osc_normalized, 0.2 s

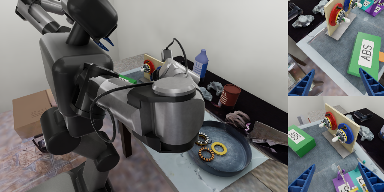R 347 -94 215, 37 76 -53, 90 -43 1, 79. L 278 380 217, 51 -54 -67, -73 -69 0, 80. Camera -111 -650 659, 42 67 -62, 84 -54 0

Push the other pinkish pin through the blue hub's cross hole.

[0.008, -0.007, 0.000, -0.003, 0.018, -0.014, -0.59, 0.000, -0.004, -0.002, -0.001, -0.002, -0.006, -0.59]
